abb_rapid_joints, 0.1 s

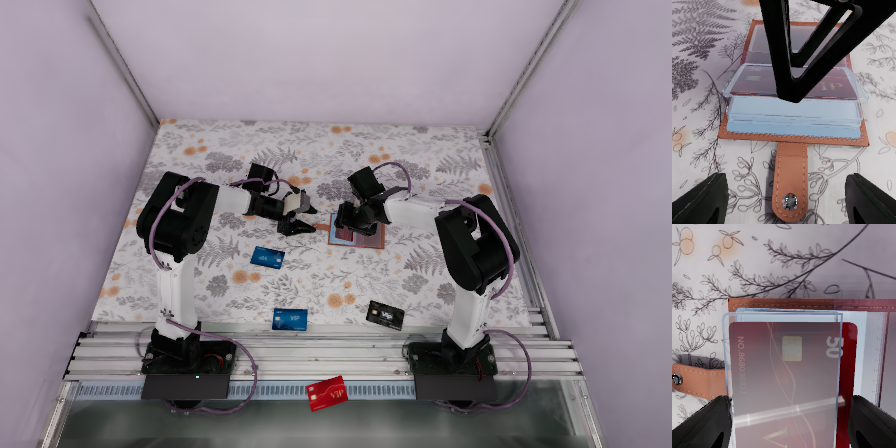R joints 32 111 66 -21 -10 40, 352 -60 30, 26 35 -90, -7 -92 -38, 56. L joints -18 123 66 -4 59 56, 361 37 37, -2 -89 -45, -100 2 1, 58. Camera -110 4 850, 49 -4 -87, 0 -100 4
T_ROB_R: MoveAbsJ [31.7,110.6,66.2,-21.5,-10.0,40.0], vmax, fine, tool0;
T_ROB_R: g_MoveTo 55.9;
T_ROB_L: MoveAbsJ [-18.2,123.1,65.9,-3.8,59.0,56.4], vmax, fine, tool0;
T_ROB_L: g_MoveTo 57.8;

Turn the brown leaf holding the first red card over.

T_ROB_R: MoveAbsJ [27.5,108.2,59.8,-10.2,-21.7,39.7], vmax, fine, tool0;
T_ROB_R: g_MoveTo 51.5;
T_ROB_L: g_MoveTo 57.9;
